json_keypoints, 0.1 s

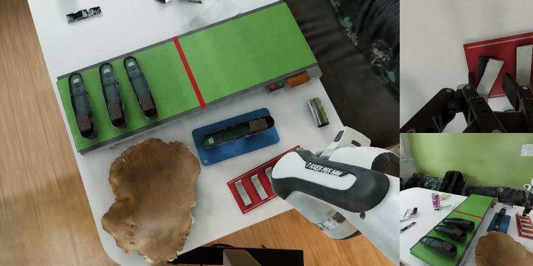R 431 -115 30, 18 5 -98, -31 95 -1, 40. Camera 298 178 854, 24 0 -97, 5 -100 1
{"arm": {"points": [409.5, -120.8, 148.3, 440.3, -143.3, 30.7, 421.7, -86.5, 30.1]}}

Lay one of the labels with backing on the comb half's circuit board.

{"arm": {"points": [416.8, -120.4, 146.0, 448.4, -142.7, 28.5, 430.1, -85.4, 28.1]}}
